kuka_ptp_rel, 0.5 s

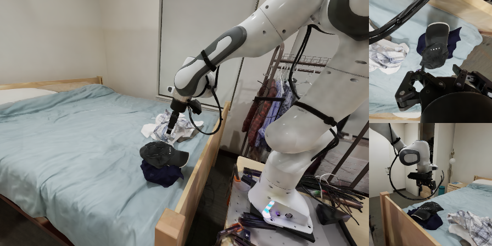R joints -43 -12 39 -147 26 149 -43, 493 -25 259, 24 9 -97, -35 94 0, 88. Camera 191 527 587, 35 -84 -41, -90 -42 10

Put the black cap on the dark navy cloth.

PTP_REL {A1 0.18, A2 0.06, A3 -0.22, A4 0.01, A5 -0.11, A6 0.06, A7 0.04}
GRIP(88.4)
